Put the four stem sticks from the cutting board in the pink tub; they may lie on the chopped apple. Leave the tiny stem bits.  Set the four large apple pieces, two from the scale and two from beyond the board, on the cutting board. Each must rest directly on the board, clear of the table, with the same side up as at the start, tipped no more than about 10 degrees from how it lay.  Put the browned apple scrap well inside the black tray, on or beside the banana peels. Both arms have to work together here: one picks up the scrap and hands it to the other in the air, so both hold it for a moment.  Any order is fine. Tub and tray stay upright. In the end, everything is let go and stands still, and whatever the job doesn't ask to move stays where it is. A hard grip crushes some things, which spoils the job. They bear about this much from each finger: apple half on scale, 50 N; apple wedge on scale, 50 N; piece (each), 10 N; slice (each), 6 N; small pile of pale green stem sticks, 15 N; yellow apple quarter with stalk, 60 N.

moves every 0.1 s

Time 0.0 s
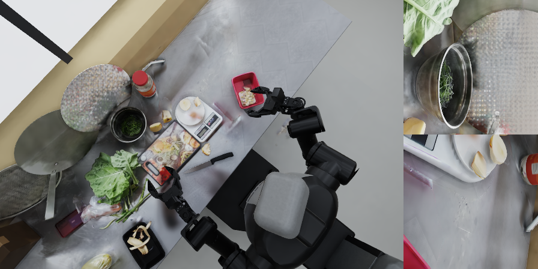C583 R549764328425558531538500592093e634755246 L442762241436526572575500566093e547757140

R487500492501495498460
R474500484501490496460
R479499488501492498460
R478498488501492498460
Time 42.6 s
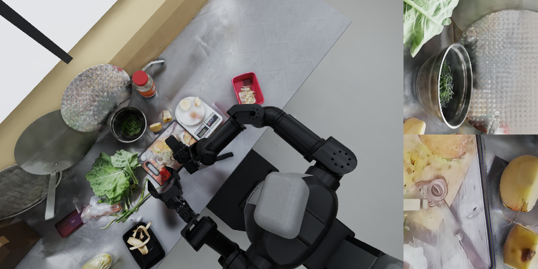C583 R463795274467586539577501564009e552710294 L442762241436526572575500566093e547757140

R501494501
R502487502
R502475504
R502468505
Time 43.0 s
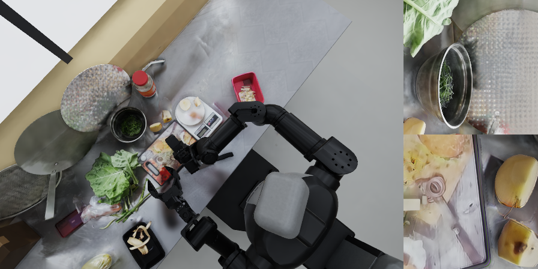C583 R464789275467586539577501564009e553708296 L442762241436526572575500566093e547757140

R500478504
R499491502
hold
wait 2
R510490509
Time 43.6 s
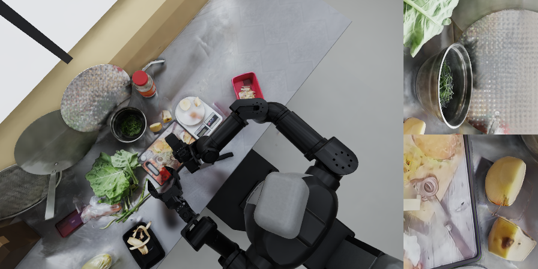C583 R465785276467586538577501564009e555705299 L442762241436526572575500566093e547757140

R519482517
R523481522500499500500
R525484521
R521488518
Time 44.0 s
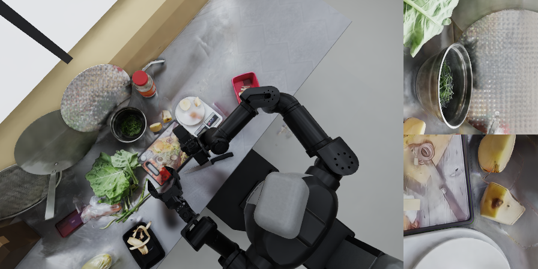C583 R474779284467586538577501564009e563701308 L442762241436526572575500566093e547757140

R521491518e521484519
R524493520500499501500e525483520
R523496521
R523498520
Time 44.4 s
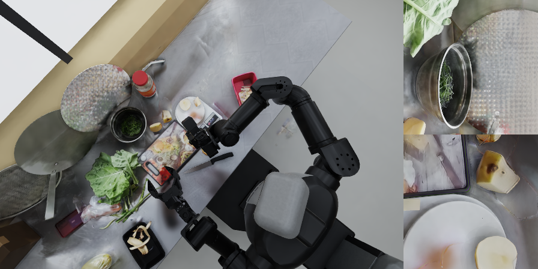C583 R483777292466586538576501565009e573696315 L442762241436526572575500566093e547757140

R526499521500498500500
R524500520
R523500520
R525500521
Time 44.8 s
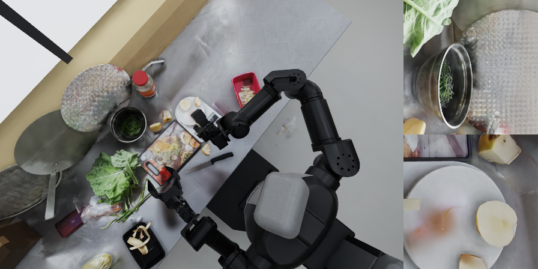C583 R493777300466586537575501566009e584694321 L442762241436526572575500566093e547757140

R523500521
R523500520500499500500e527490508
R526499521e531490507
R524499521
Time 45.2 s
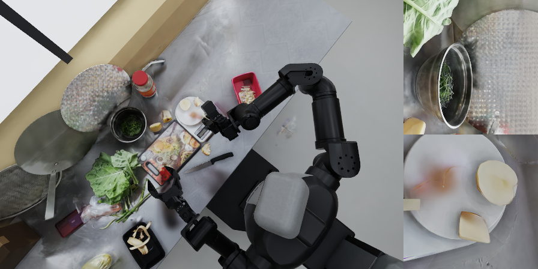C583 R503777309466586537574501567009e597691324 L442762241436526572575500566093e547757140

R523500520
R525500521500499500500
R524500520
R523499520
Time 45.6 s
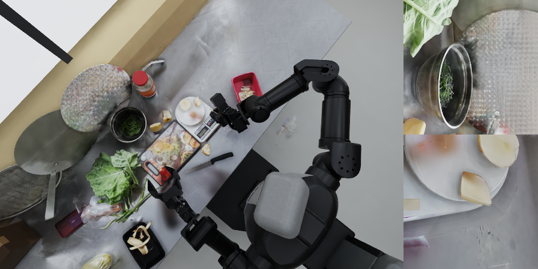C583 R512777316465586536574501567009e609689325 L442762241436526572575500566093e547757140

R526500521501499500500
R524500520
R523500520
R525499522e534502493
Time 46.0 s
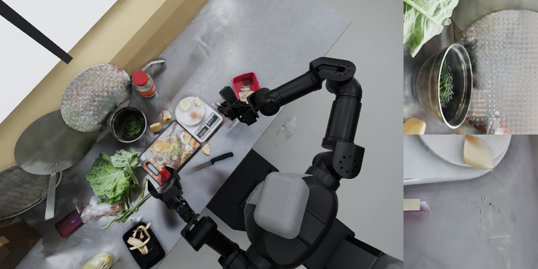C583 R522777325465586537573500568009e621688324 L442762241436526572575500566093e547757140

R523500521500500500500e531503493
R523500520
R525499522
R523499522500500500500
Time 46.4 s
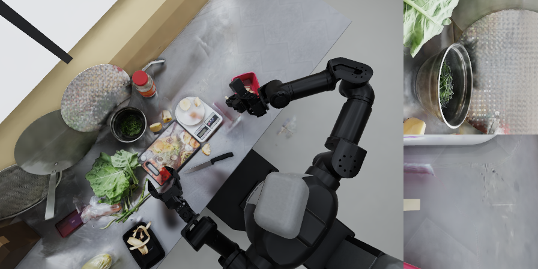C583 R532777333465587536572501569009e634688320 L442762241436526572575500566093e547757140

R522499522
R525499524
R523499522
R523499522
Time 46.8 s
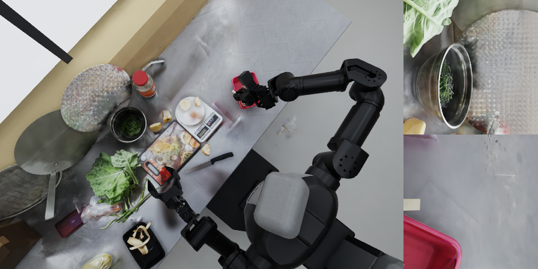C583 R542777341465587535572501570009e643687317 L442762241436526572575500566093e547757140

R525498524501499500500
R523498523
R521503521
R520508520
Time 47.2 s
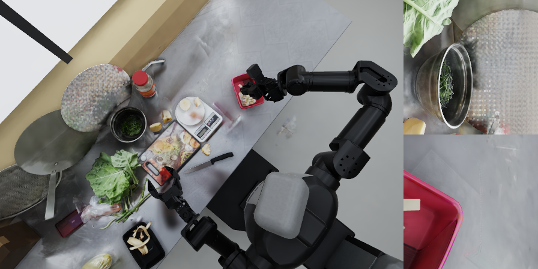C583 R550778349464586536571500570009e649687313 L442762241436526572575500566093e547757140

R520510518
R512515508
R505518502
R502518499
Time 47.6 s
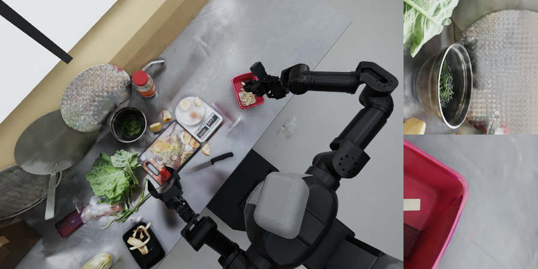C583 R554783353464586536572500570009e651688312 L442762241436526572575500566093e547757140

R502514499
R502511499
R501509499
R501508499
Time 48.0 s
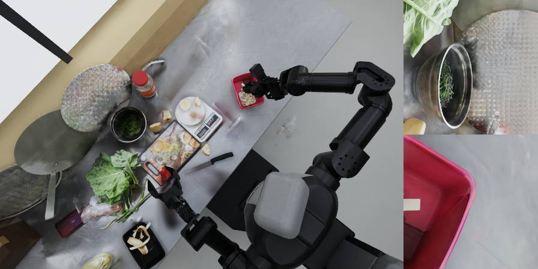C583 R555787353465586536572500570009e650688313 L442762241436526572575500566093e547757140

R501507500
R501507500
R501507499
R501507499
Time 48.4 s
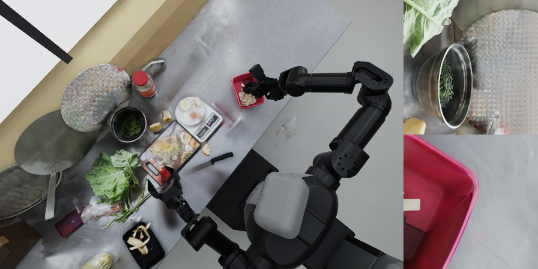C583 R555789353465586536572500570009e649688313 L442762241436526572575500566093e547757140

R501505499
R500503500
hold
hold
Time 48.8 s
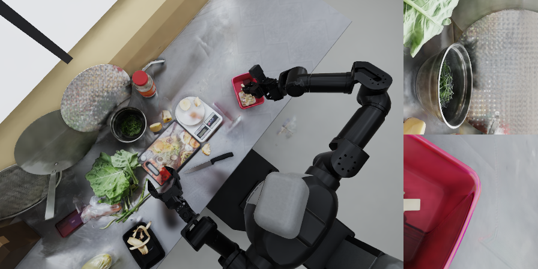C583 R555790353465586536571500570009e649688313 L442762241436526572575500566093e547757140

hold
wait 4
R500491500500499500540
R500482500500499500540
R488469498500499501534
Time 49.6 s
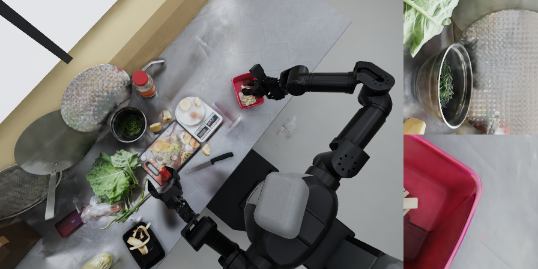C583 R555786352466587535571500571040e649688313 L442762241436526572575500566093e547757140

R478464495500499501516
R467474492501498502506
R463488489501497502500
R471497488
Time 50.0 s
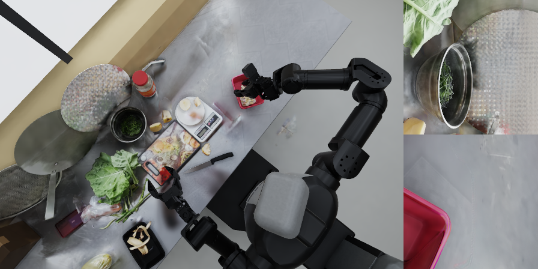C583 R543778348463586534569501573051e643687316 L442762241436526572575500566093e547757140

R472497489500498500500
R469498489500498499500
R471498489500497500500
R471497490501497500500
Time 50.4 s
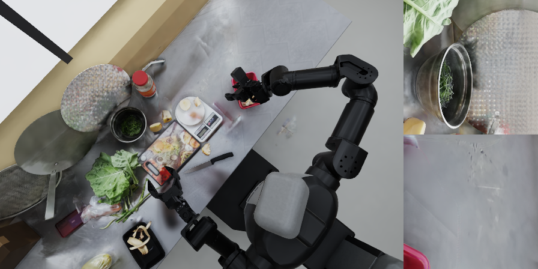C583 R532778344463587533566500575051e634687321 L442762241436526572575500566093e547757140

R470498489
R471497489500498500500e477507507
R472498490500497500500e478508505
R468498489
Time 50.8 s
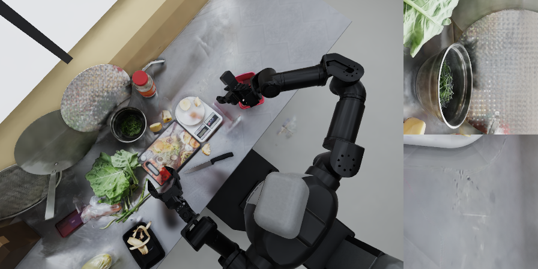C583 R520777339462587532564500577051e624689323 L442762241436526572575500566093e547757140

R472498488500498501500
R472497489500497501500
R469497489
R471496490500498500500
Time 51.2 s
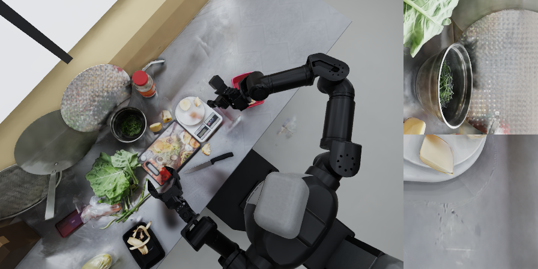C583 R508777334461587531562500579051e613690325 L442762241436526572575500566093e547757140

R471496490
R468496490500498500500
R470496489
R471495491500498501500e475507498
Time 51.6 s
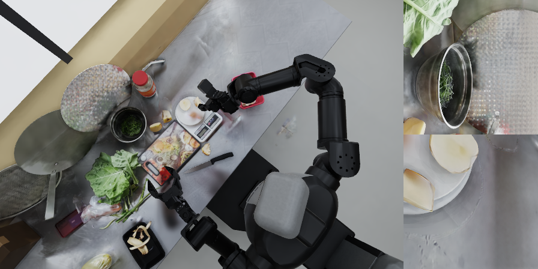C583 R497776330460587529559500581051e602691325 L442762241436526572575500566093e547757140

R470496491500498501500e475508497
R472497490500498501500
R485498495
R488498496
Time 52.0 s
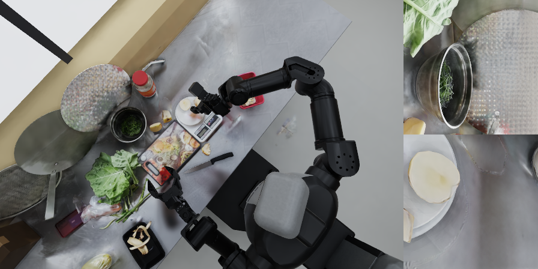C583 R488776326459586529557500582051e594693323 L442762241436526572575500566093e547757140

R486498496500499500500
R485497494
R488496497
R490496497
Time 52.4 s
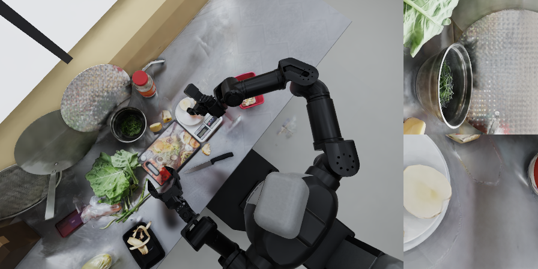C583 R483776324458587528556501583051e589693322 L442762241436526572575500566093e547757140

R492497498500499500500
R493497499
R494497499
R494497498
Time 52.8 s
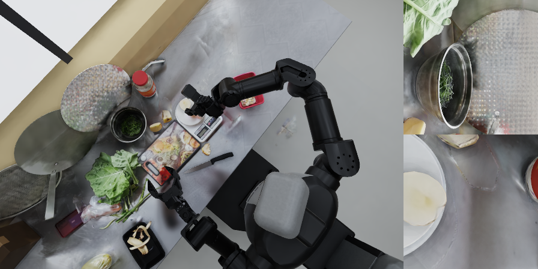C583 R481776324458587528556500583051e587693322 L442762241436526572575500566093e547757140

R494497498
R494497499
R497497500
R498497501
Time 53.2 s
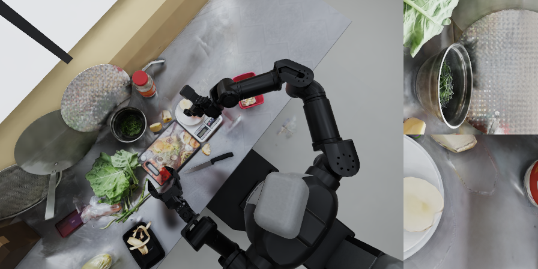C583 R480776323458587527556500583051e585693321 L442762241436526572575500566093e547757140

R499497501
R499497501
R499497500
R499497500
R499497500
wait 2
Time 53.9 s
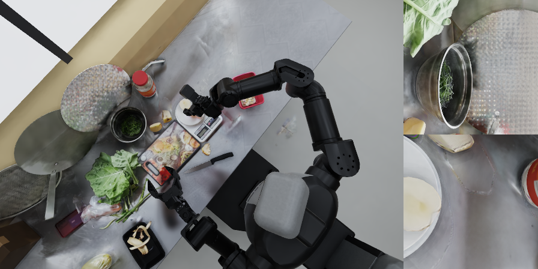C583 R479775323458587528556501583051e585693321 L442762241436526572575500566093e547757140

hold
hold
R498503502500500500527
R496506503500500500527
R495509504501500500521
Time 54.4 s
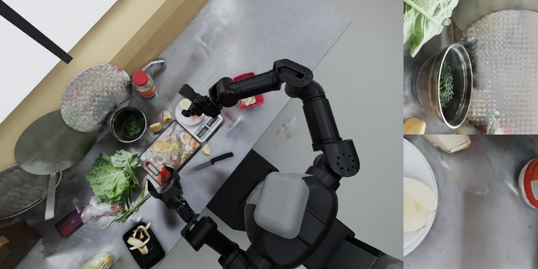C583 R478776324458586528556501583073e584693321 L442762241436526572575500566093e547757140

R496511503500499499508
R497511502
R497510504
R498512503
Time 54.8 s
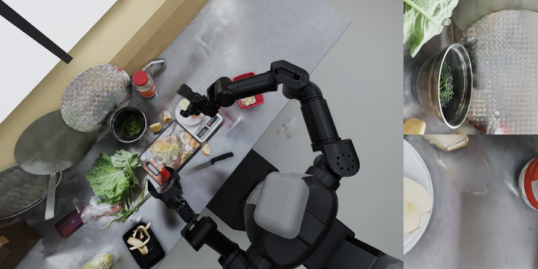C583 R476779325458586527555501583077e582694320 L442762241436526572575500566093e547757140

R498513503
R498512502
R497511502
R497511502
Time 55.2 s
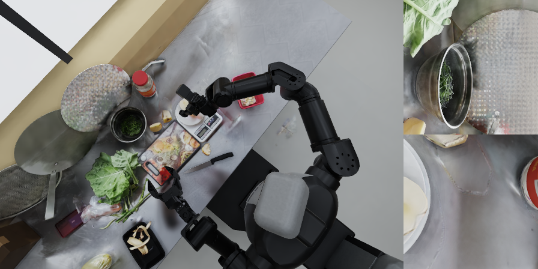C583 R475782326458587527555500583077e580695319 L442762241436526572575500566093e547757140

R498510502
R499509502
R499508502
R499507502
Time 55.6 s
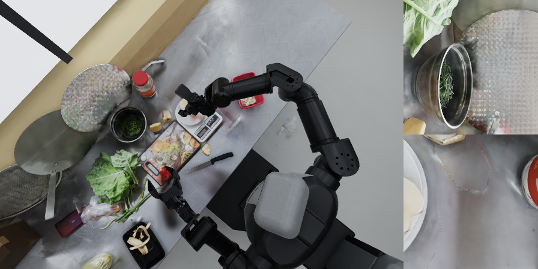C583 R474784327458587527555500583077e579696318 L442762241436526572575500566093e547757140

R499507501
R499507501
R500506500
R501504500
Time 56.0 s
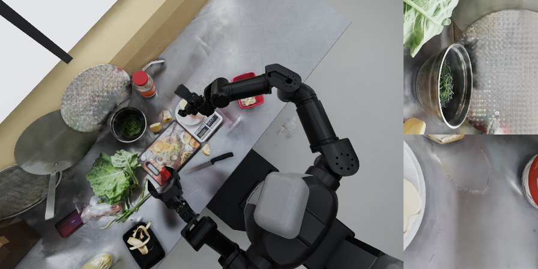C583 R473786327458587527555500583077e578697318 L442762241436526572575500566093e547757140

R501503500
R501503500
R501502500
hold
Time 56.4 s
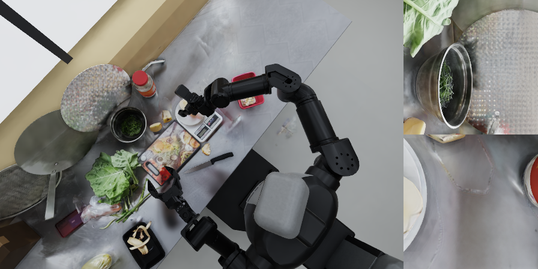C583 R473786327458587527555500583077e578697318 L442762241436526572575500566093e547757140

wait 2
R500500500500500500494
R500500500500500500494
R500500500500500500488
R500500500500500500488
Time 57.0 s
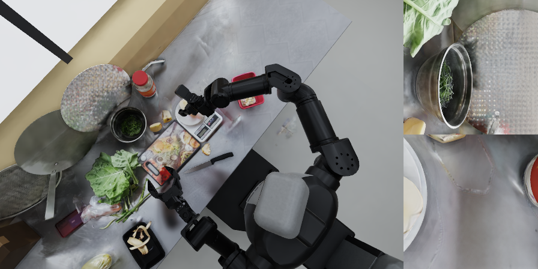C583 R473786327458587527555500583069e578697318 L442762241436526572575500566093e547757140

R500500500500500500488
R500500500500500500488
R500500500500500500488
R500500500500500500488
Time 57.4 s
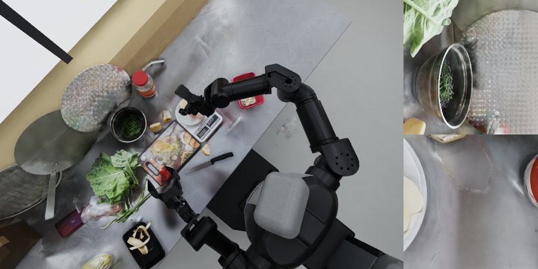C583 R473786327458587527555500583061e578697318 L442762241436526572575500566093e547757140

R500500500500500500494
R500500500500500500494
R500496500500500500494
R500492500500500500504
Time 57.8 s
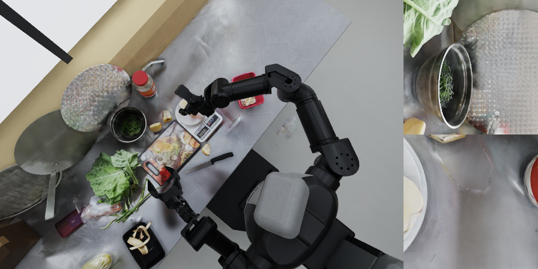C583 R473786327459587527555500584061e578697318 L442762241436526572575500566093e547757140

R500483500
R499475502
R497480502
R497490502
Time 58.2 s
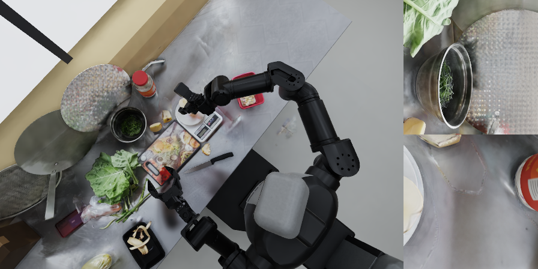C583 R473780327458587527555500583061e579694319 L442762241436526572575500566093e547757140

R500497500
R500497500
R499497501
R499497501
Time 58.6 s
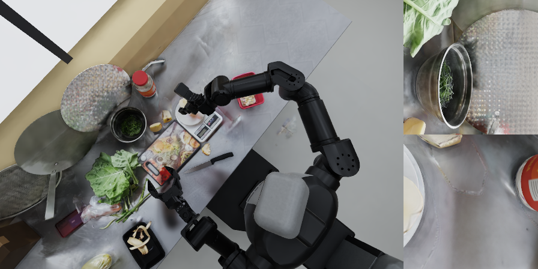C583 R474780327458587527555500584061e579694319 L442762241436526572575500566093e547757140

R499498501
hold
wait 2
R501499486
R502500472
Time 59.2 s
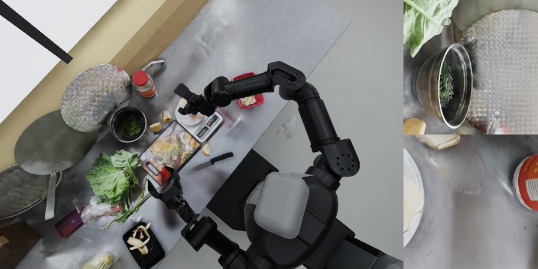C583 R473779325458586528556500583061e579694319 L442762241436526572575500566093e547757140

R503502461
R504503460
R502503469
R502503468
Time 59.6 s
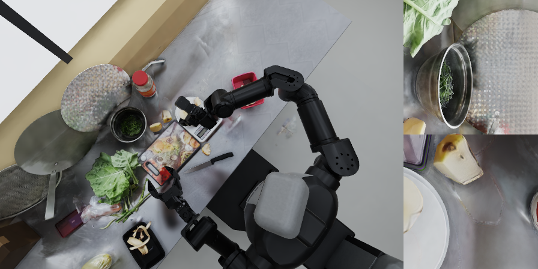C583 R475779312458586528556500583061e579697318 L442762241436526572575500566093e547757140

R503502465
R502502467e497514496
R503503468e497515495
R503503465
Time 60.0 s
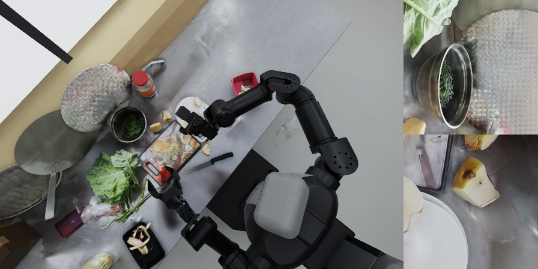C583 R476779300458586528556500583061e578701317 L442762241436526572575500566093e547757140

R502503466
R502504468
R503506466
R503507467
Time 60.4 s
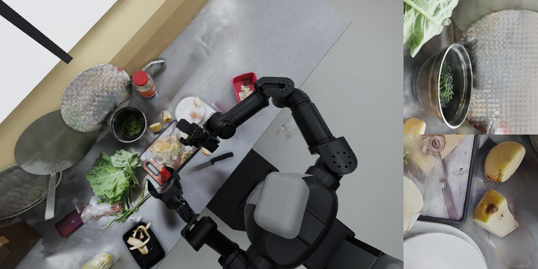C583 R476780287458586528556500583061e574705314 L442762241436526572575500566093e547757140

R503513471
R503516475
R505518473
R504512484
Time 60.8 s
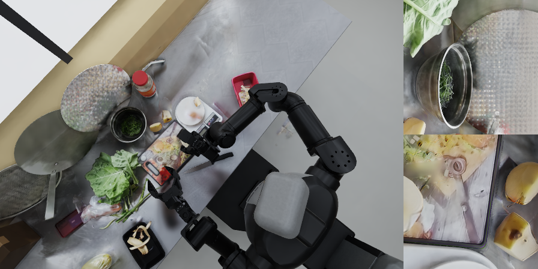C583 R477784278458586528555500583061e571709311 L442762241436526572575500566093e547757140

R503512490
R501514494
R502516493
R502514495
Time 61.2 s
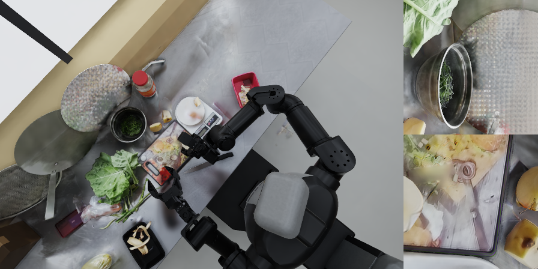C583 R477788276458586528555500583061e571711310 L442762241436526572575500566093e547757140

R502512495
R502510496e497498499
R501508496e496496499
R501506497
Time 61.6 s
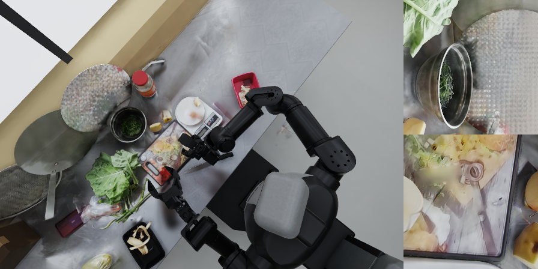C583 R478792275458587527555500583061e570711309 L442762241436526572575500566093e547757140

R501506497
R501507497
R501507497
R501505497
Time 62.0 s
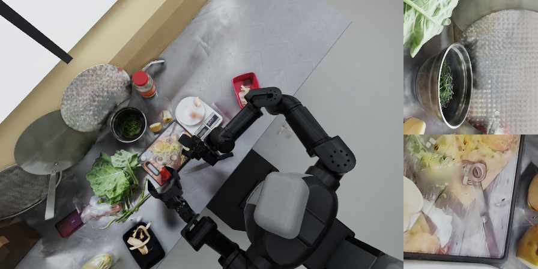C583 R477793275458587528555500583061e569712309 L442762241436526572575500566093e547757140

R501503498
R501502498
R501502498
R501502498
hold
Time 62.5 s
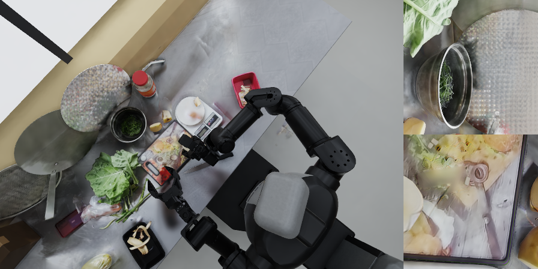C583 R478794274458587527555500583061e569712309 L442762241436526572575500566093e547757140

hold
hold
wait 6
R500500500500500500515
R500500500500500500515
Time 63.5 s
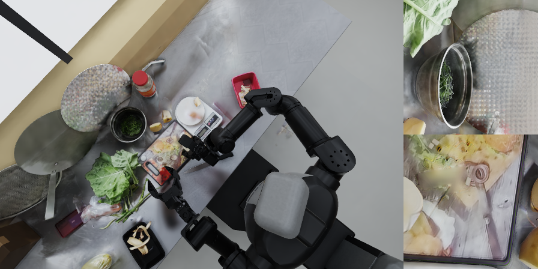C583 R478794274458587527555500583066e569712309 L442762241436526572575500566093e547757140

R500500500500500500512
R500500500500500500505
hold
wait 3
R504486500
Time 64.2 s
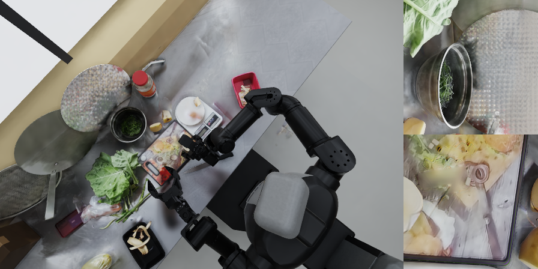C583 R478793274459587527555500583074e570711309 L442762241436526572575500566093e547757140

R508472500
R507471515500503501500
R508479528500507501500
R508488527501507500500
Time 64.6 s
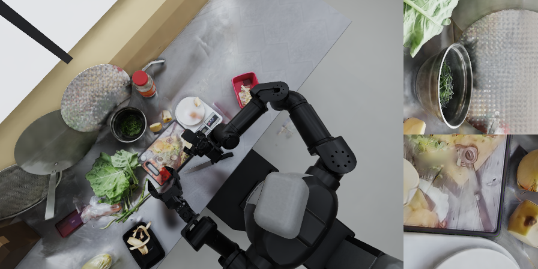C583 R482785280460587530560500580074e574708313 L442762241436526572575500566093e547757140

R507490526500507500500
R508492532500508500500
R506493532501507501500
R506494530500507501500
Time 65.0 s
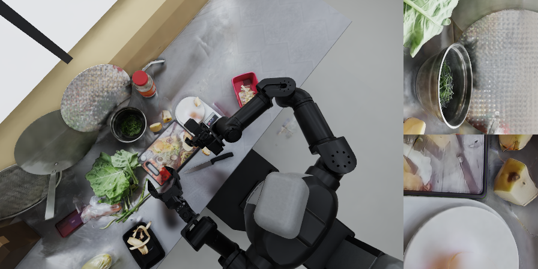C583 R485783291463587533567500574074e579706316 L442762241436526572575500566093e547757140

R507493533500508500500
R506493530500507500500e510489507
R506493530501507501500
R509494534501508500500
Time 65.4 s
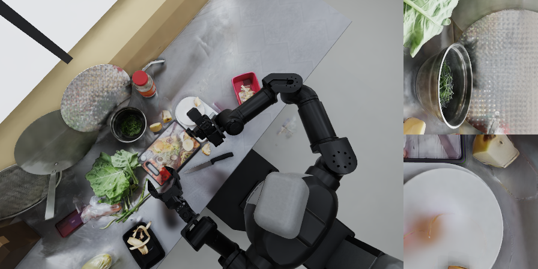C583 R488781303466587537574500567074e584703319 L442762241436526572575500566093e547757140

R508496530500506500500
R506494530500507500500
R507493531500507500500
R506493530501507501500
